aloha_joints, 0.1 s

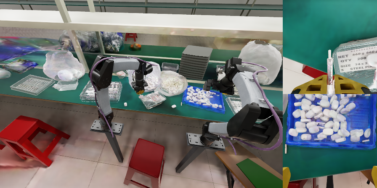R joints -9 59 63 -65 -1 -1, 238 -347 208, 47 -7 -88, -14 -99 0, 92. L joints -36 97 77 -69 0 -64, 247 130 110, 0 0 -100, 46 -89 0, 4. Camera -344 25 692, 70 11 -70, 15 -99 0
[-0.628, 1.699, 1.343, -1.209, -0.002, -1.110, 0.04, -0.164, 1.035, 1.096, -1.131, -0.010, -0.014, 0.99]

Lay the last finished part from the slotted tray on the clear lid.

[-0.746, 1.775, 1.483, -1.287, 0.009, -1.340, 0.00, -0.164, 1.035, 1.096, -1.131, -0.010, -0.014, 0.99]
